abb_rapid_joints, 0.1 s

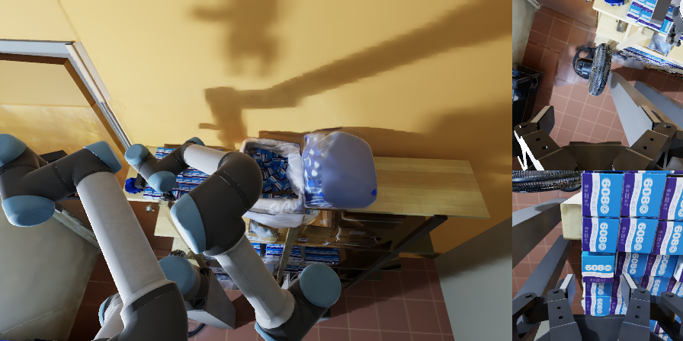R joints -133 -49 87 -119 -99 -44, 369 330 41, 0 -21 -98, 100 3 0, 48. L joints -143 -117 116 -90 -91 18, 163 498 355, 2 0 -100, 33 -95 0, 85. Camera -151 -36 1126, 51 3 -86, 5 -100 0
T_ROB_R: MoveAbsJ [-132.9,-49.5,87.1,-118.5,-98.6,-43.9], vmax, fine, tool0;
T_ROB_R: g_MoveTo 47.7;
T_ROB_L: MoveAbsJ [-143.3,-117.2,115.8,-89.9,-90.5,17.9], vmax, fine, tool0;
T_ROB_L: g_MoveTo 84.9;

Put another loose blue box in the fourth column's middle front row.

T_ROB_R: MoveAbsJ [-134.6,-55.4,89.8,-118.5,-95.4,-37.7], vmax, fine, tool0;
T_ROB_R: g_MoveTo 47.8;
